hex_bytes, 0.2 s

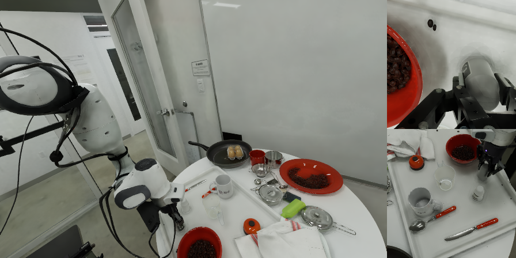R -200 612 464, 8 99 7, -62 0 78, 41. Camera 666, -8 39 92, 98 21 0

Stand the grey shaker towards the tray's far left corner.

7FA8007D67FF7F8802FD5
